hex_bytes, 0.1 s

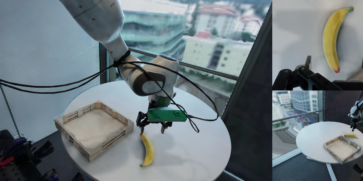R 114 474 500, -2 100 1, -99 -2 -11, 84. Camera 587, 4 47 88, 100 -9 0

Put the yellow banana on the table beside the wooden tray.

800800800800800800003
